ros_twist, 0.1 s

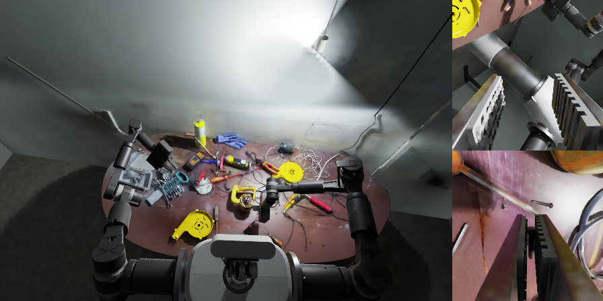R 392 -157 80, 10 6 -99, 99 -9 9, 5. L 522 315 319, -59 -74 -31, 35 -58 74, 32. Camera -97 49 1439, 55 0 -83, 3 -100 2

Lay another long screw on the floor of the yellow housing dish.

right_twist: {linear: {x: -0.080, y: 0.506, z: -0.025}, angular: {x: 0.19, y: -0.13, z: 1.04}}
right_gripper: {position: 0.001}
left_twist: {linear: {x: 0.000, y: 0.000, z: 0.000}, angular: {x: 0.00, y: 0.00, z: 0.00}}
left_gripper: {position: 0.031}
